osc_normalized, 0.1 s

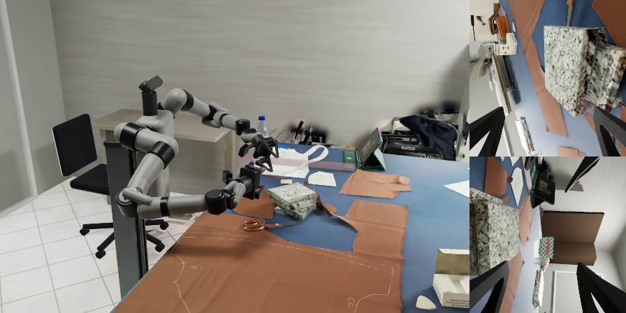R 492 -221 174, 55 83 -8, 5 6 100, 64. L 526 -39 165, 52 -71 -47, -27 39 -88, 80. Base. Camera 552 -1695 793, -10 93 -34, 99 11 0

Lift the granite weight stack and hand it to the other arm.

[0.000, 0.000, 0.000, 0.000, 0.000, 0.000, -0.42, 0.000, 0.000, 0.000, 0.000, 0.000, 0.000, -0.78, 0.026, -0.018, 0.007]
